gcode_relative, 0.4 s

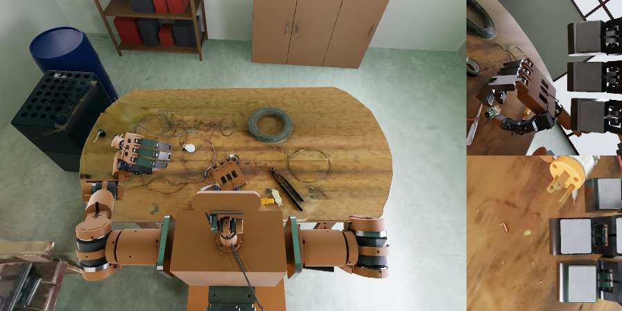R 418 65 27, -3 -4 -100, -91 41 1, 15, tips -139 -54 128, -139 -96 114, -88 -100 114, -68 -127 103. L 387 312 275, 15 -63 -77, 25 -73 64, 35, tips -135 63 125, -133 105 123, -108 131 123, -81 152 113. Camera -196 -31 1283, 53 3 -85, 1 -100 -3

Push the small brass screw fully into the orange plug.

T1 G91 G1 X0.9 Y-0.2 Z-0.1 A0.0 B0.0 C0.0 S13.6
T2 G91 G1 X0.0 Y0.0 Z0.0 A0.0 B0.0 C0.0 S33.7
